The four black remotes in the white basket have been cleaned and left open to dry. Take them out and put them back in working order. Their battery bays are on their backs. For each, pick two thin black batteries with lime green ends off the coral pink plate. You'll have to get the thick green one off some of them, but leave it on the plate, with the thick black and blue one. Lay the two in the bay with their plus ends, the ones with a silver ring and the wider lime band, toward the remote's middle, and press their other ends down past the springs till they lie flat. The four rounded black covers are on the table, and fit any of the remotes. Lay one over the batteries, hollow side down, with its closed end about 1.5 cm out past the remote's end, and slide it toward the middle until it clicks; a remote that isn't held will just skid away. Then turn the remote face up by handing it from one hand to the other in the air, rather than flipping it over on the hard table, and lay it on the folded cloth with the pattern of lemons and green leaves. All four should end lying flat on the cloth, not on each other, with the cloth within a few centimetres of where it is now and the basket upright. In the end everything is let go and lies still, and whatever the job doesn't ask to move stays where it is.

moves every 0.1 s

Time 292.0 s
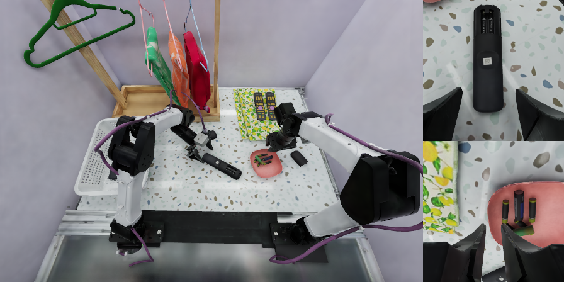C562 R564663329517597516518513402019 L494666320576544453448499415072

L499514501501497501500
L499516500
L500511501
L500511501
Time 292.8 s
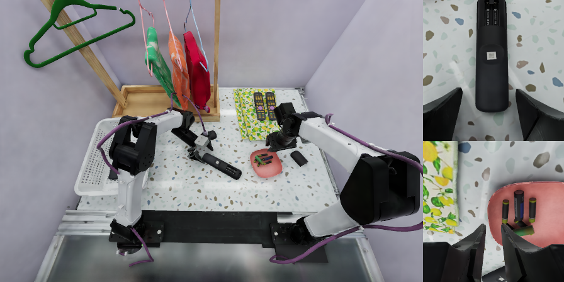C562 R564663329517597516518513402019 L494670321577545455449500414072

L499512498
L499510497
L498508497
L498506497
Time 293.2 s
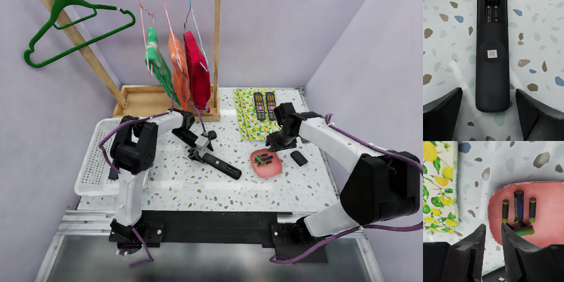C562 R564663329517597516518513402019 L494672322577545455449500414072

L498506497
L498506496
L498505497
L499503499
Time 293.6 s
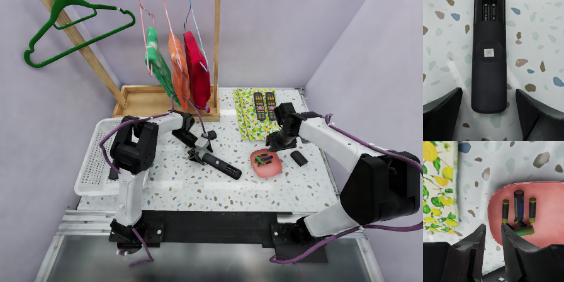C562 R564663329517597516518513402019 L494673321577544455450499413072

hold
hold
hold
hold
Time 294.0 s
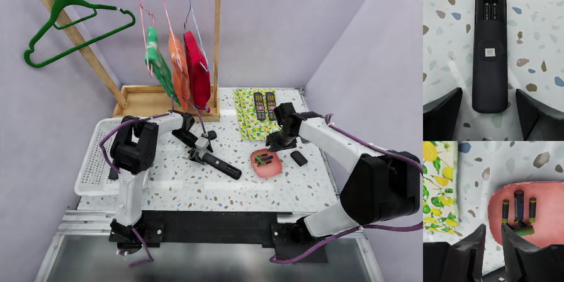C562 R564663329517597516518513402019 L494673321577545455450499413072

hold
R499507498498500499500 L499500500500500500460
R499514497495499499500 L499500499500500500460
R499519495494499498500 L499500500500500500460
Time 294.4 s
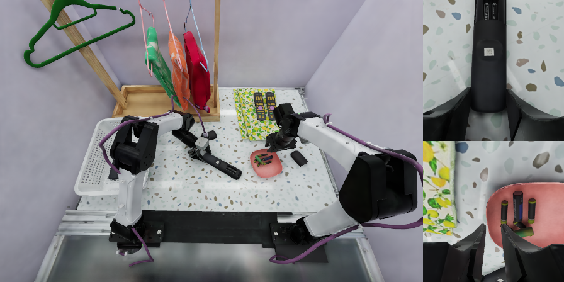C562 R563665329518598513518510402019 L494673321577544455450499413046

R500520495493500498500 L500500500500500500460
R501516496495500499500 L500500500500500500460
R501513497496500499500 L500500500500500500460
R501508499
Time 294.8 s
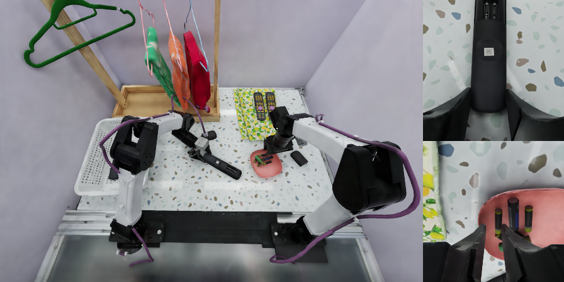C562 R563670327519598508519504402019 L494673321577544455450499413046

R501508498498500499500
R501508498497500499500
R501507498
R501508497
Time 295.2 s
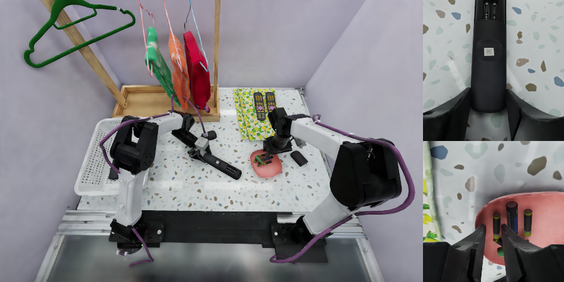C562 R563673327519598505519502402019 L494673321577544455450499413046

R502507498498500499500
R501506498
R502508496497500499500
R502506497
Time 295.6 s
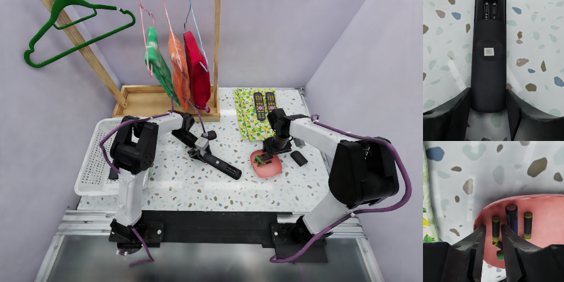C562 R563674327519598504519500402019 L494673321577544455450499413046

R502504497
R501503498
R501502498
R501502498
R501502498
R501502498
R501502498
R501501498
R501501498
R501501499
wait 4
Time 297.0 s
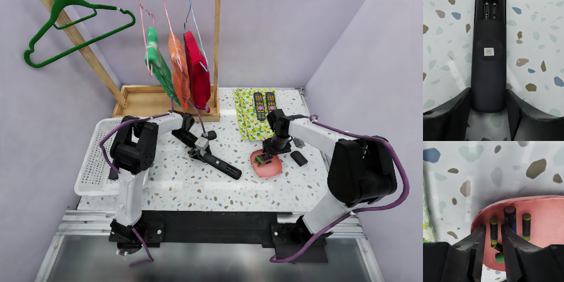C562 R564675326520598503519499402019 L494673321577544455450499413046

R501500499500500500481
R501500499500500500481
R501500499500500500490
R500500499500500500492
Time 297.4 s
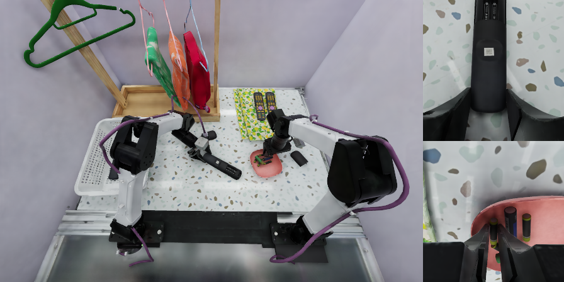C562 R564675326520598503519499402009 L494673321577544455450499413046

R500500499500500500492
R500500499500500500492
L500491500500497500490
L500483500500494500490
R500490499 L500475499500487500490
R500480499 L500467498501481500490
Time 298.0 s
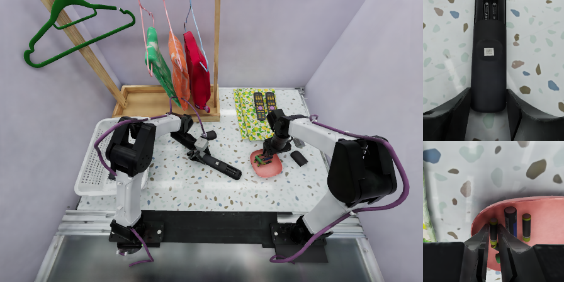C562 R564675326520598502519499402009 L492673318579544458456494410046

R497465499501498498492 L502464499503477499490
R493451501503496496492 L505462505506476498490
R490448504505495496492 L507468511507479497490
R481449501506494495492 L507476510506480497490
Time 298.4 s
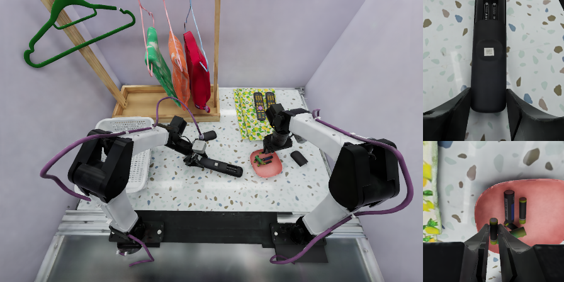C562 R561666327523597504523499403009 L491666313586545475476492403046

R475456497505495494492 L506483506506480498490
R474464495504496494492 L505486502506482498490
R468470495504497495492 L505484504508481498490
R466475496505498494492 L508483506509480497490
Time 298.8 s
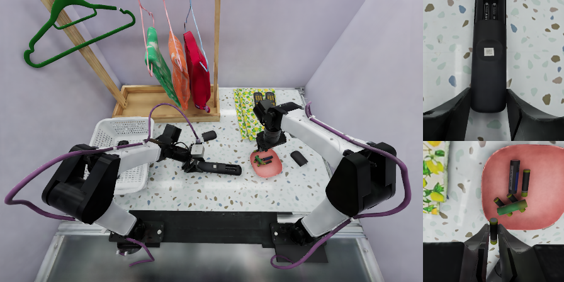C562 R552658325528596509531500405009 L488667308588547490495489401046

R467480497505498495492 L508485506509481497490
R463488498504498494492 L507488507509481497490
R463496497503498493492 L507489511510480497490
R466499498503499493492 L507490511510481497490
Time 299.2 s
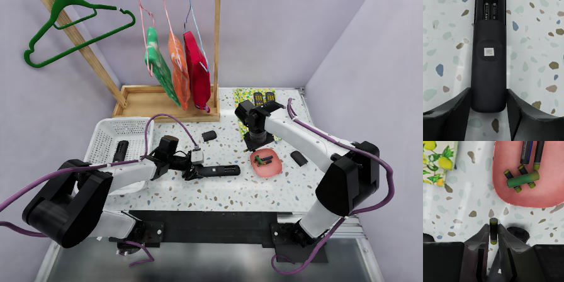C562 R539655325532594515538502407009 L488670303587549504512487402046

R464500497504498493491 L507491513511480497490
R465500498505499494491 L508491517512479496490
R467500500505499494491 L506494518511478497490
R472505500505499495492 L504496520510478498490
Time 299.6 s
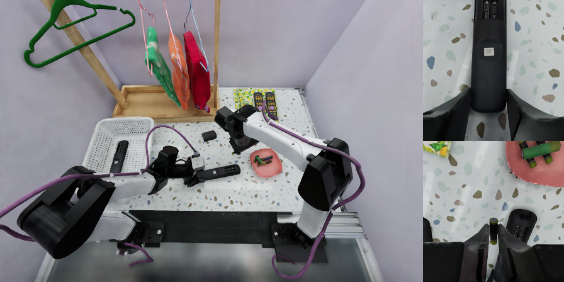C562 R526657323536591519543502410009 L489672300586548516524489404046

R478507500504500495491 L502497523509478499490
R484507501504500496492 L501498524508479499490
R486505503504500496492 L500499522508482499490
R489503503503500497491 L500500519507484500490
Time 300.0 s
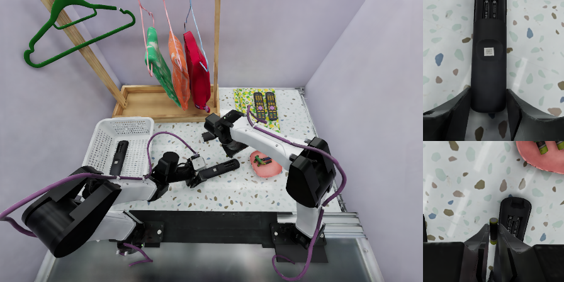C562 R521661323540589522545501411009 L489673302584546529537492407046

R491502504503500498492 L499500516505488500490
R494503503503500498492 L498500514504490501490
R496503503503500499492 L497500512503492501490
R496504503503500499492 L497500510503494502490
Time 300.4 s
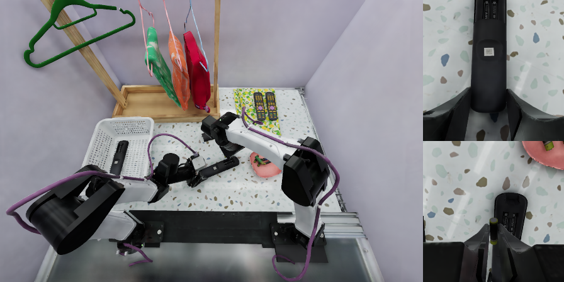C562 R519663323541588523546501411009 L490673303583545534541493409046

R496506503503500499492 L497500510504494502490
R497507502 L498500509503495502490
R498506501 L498500507503496501490
R499504501 L499500505
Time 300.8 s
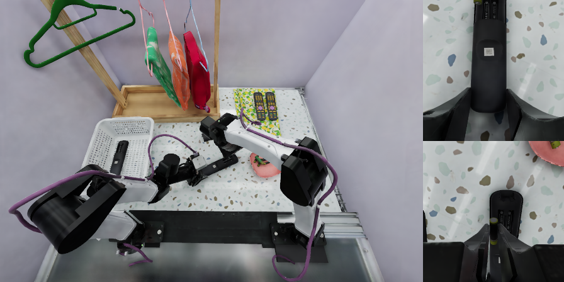C562 R518664324541588525547503412009 L489673305580545538545496411046

R500503500 L499500503
R500503500
R500503500
R500502500
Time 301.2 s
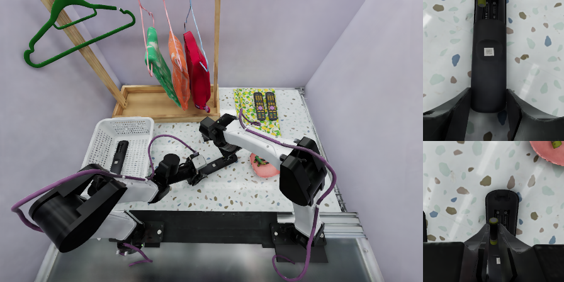C562 R518664324542587525546503411009 L489673306580545540546497411046

R501501500
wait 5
R499502498
R498504497499500501491
R498505497
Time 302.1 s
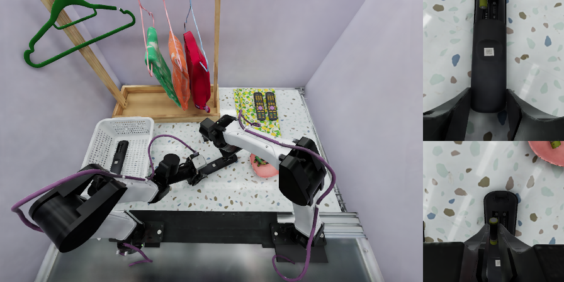C562 R519665323543587525546503411009 L489673306580545540546497411046

R498504497
R498503498
R498502498
R497500499
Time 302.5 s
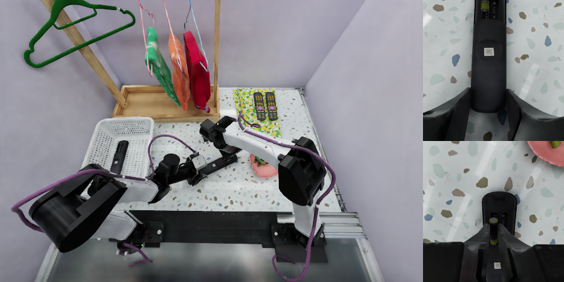C562 R519666323543587525546502411009 L489673306580545540546497411046

R497499499
R497499499
R497499499
R497499498
R497499499
R497499499
R498499499
R498499499
hold
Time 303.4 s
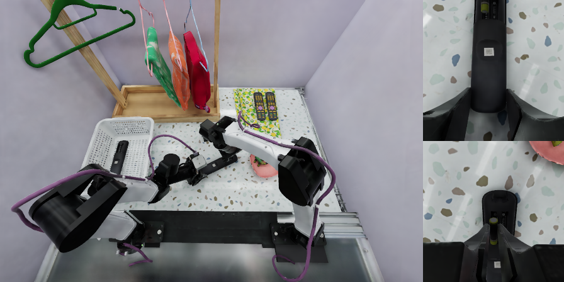C562 R518666323542587524546502411009 L489673306580545540546497411046

hold
hold
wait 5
R500499501500501500492
hold
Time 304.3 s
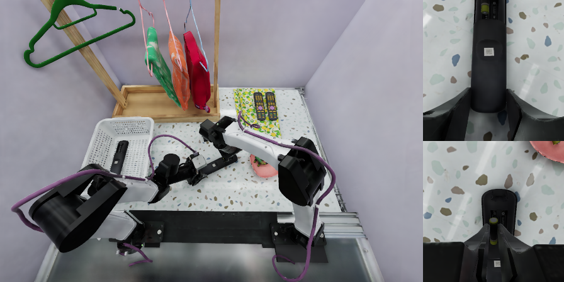C562 R518666322542588524546502411009 L489673306580545540546497411046

hold
hold
hold
hold
hold
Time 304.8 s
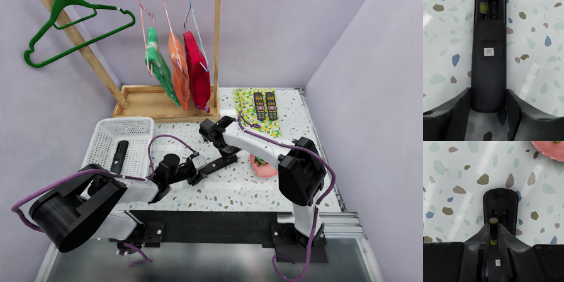C562 R518666323542588524545503411009 L489673306580545540546497411046

hold
hold
hold
hold
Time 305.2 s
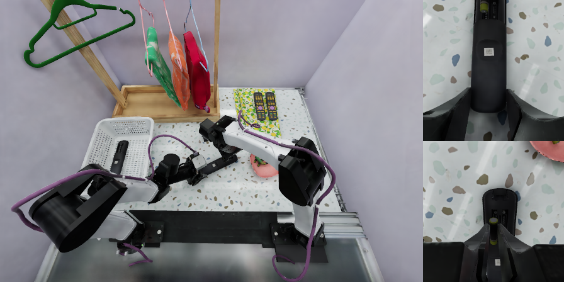C562 R518666323542588524545503411009 L489673306580545540546497411046

hold
R501505500498500499492
R501509499497500498492
R502512499497500497492
R503512498497500497492
R504510498497500497492
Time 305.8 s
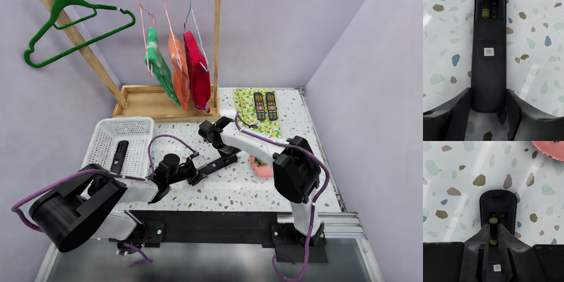C562 R518669322544587521545499411009 L489673306580545540546497411046

R503508499
R499506498
R496504497499500501492
R494504496498500502492
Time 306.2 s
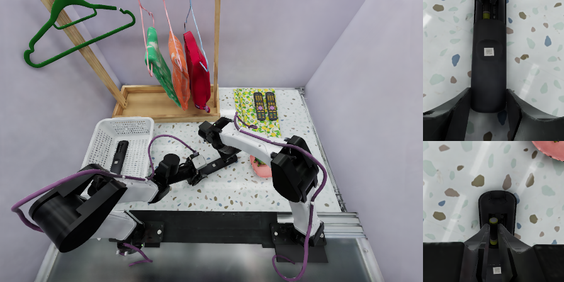C562 R518670322545587520545498411009 L489673306580545540546497411046

R491504495498500503492
R488505494498499504492
R486505493498499504492
R486505494498499504492
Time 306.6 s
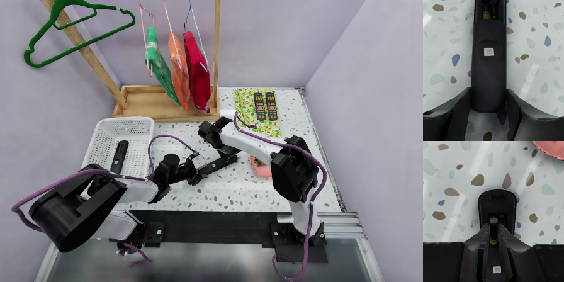C562 R518670322544587520545498411009 L489673306580545540546497411046

R487504494499499504492
R487504494499499504514
R487504494499499504507
R487504494499499504506
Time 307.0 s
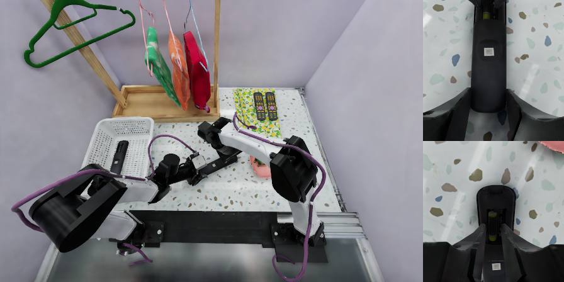C562 R516670321543588519545497411018 L489673306580545540546497411046

R490504497500499503500
R495503501
R499502502
R501501502
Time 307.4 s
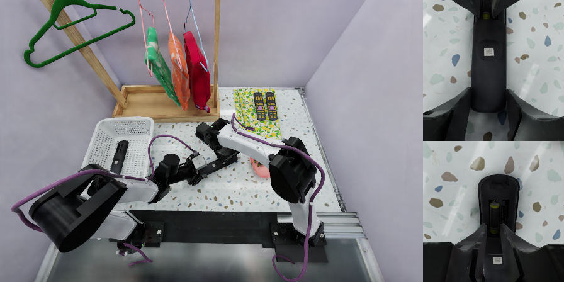C562 R514671320540590519546498411017 L489673306580545540546497411046

R506492503501501497500
R510483504502501494500
R511479505502501494500
R514478504502500494500
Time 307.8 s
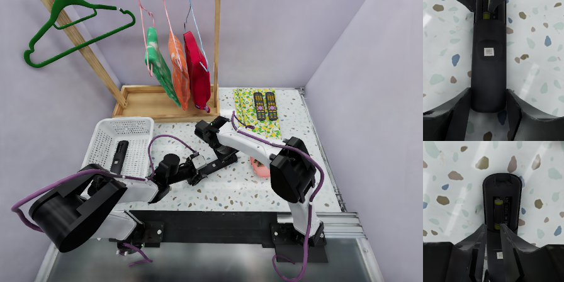C562 R513668321540589520545499411017 L489673306580545540546497411046

R519486504501500494500
R522490505501500494500
R522490507501500495500
R523491507501499495500
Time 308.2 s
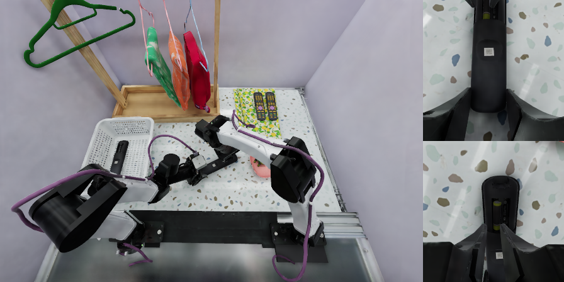C562 R514667321541589519545499411017 L489673306580545540546497411046

R522491506501499496500
R519492505503498497490
R515493504505498499490
R512494504505498500494
